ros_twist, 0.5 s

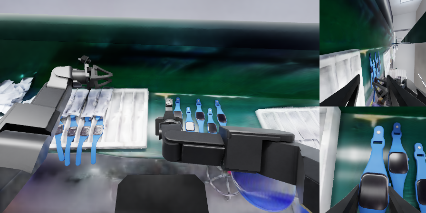R 469 -18 54, 59 -1 -81, 0 -100 1, 42. L 639 236 148, 27 -91 -31, -8 -35 93, 42. Base. Camera 220 24 625, 50 -1 -87, -1 -100 1

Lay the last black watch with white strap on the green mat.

right_twist: {linear: {x: -0.011, y: -0.008, z: -0.031}, angular: {x: -0.02, y: 0.00, z: 0.00}}
right_gripper: {position: 0.000}
left_twist: {linear: {x: 0.000, y: 0.000, z: 0.000}, angular: {x: 0.00, y: 0.00, z: 0.00}}
left_gripper: {position: 0.044}
cmd_vel: {linear: {x: 0.000, y: 0.000}, angular: {z: 0.000}}
